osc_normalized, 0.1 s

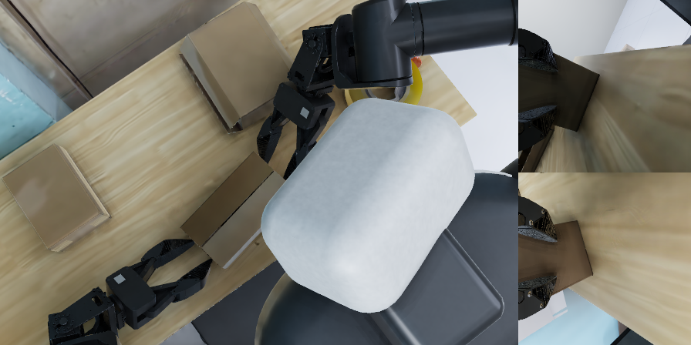R 242 -40 64, -35 65 -68, -93 -15 34, 45. L 205 150 60, -2 -89 -45, 92 16 -37, 45. Camera 107 97 1159, 13 -10 -99, -60 -80 0

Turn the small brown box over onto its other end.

[0.009, -0.031, 0.000, 0.000, 0.000, 0.000, 0.06, 0.001, 0.025, -0.004, 0.000, 0.000, 0.000, 0.06]
